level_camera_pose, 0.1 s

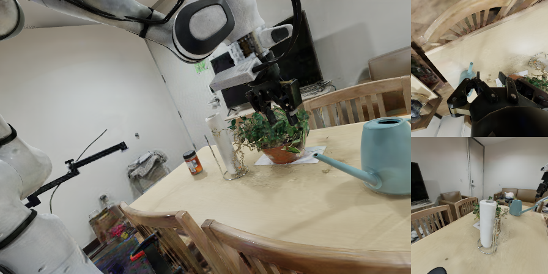R 139 154 500, 11 99 9, -50 -3 86, 55. Camera 429, -10 22 97, 92 39 0
R535539375511599509450497586055

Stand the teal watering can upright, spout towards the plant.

R558548371513599505469499595055
